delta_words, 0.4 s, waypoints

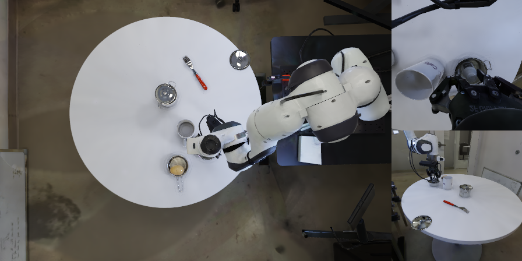R 48 1380 27, 0 100 1, 73 0 -68, 52. Camera 1430, 0 100 7, 100 0 0

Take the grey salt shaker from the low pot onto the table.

R right 1 down 1 near 3 tipnear 1 close 52
